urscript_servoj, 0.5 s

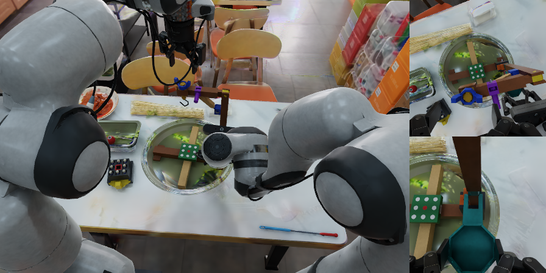R joints 15 3 16 -146 -70 163 101, 446 -10 129, 50 -3 -86, -8 -100 -2, 64. L joints -14 1 -4 -93 2 96 4, 556 118 446, 6 1 -100, -37 -93 -3, 74. Camera -120 -2 952, 63 5 -78, 8 -100 0
servoj([0.2556, 0.0455, 0.2768, -2.5459, -1.2296, 2.8405, 1.7618]) # right
rq_move(73) # right
servoj([-0.2392, 0.0142, -0.0622, -1.6160, 0.0367, 1.6774, 0.0731]) # left
rq_move(45) # left

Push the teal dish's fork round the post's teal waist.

servoj([0.2547, 0.0592, 0.2751, -2.5346, -1.2030, 2.8353, 1.7387]) # right
rq_move(186) # right
rq_move(43) # left
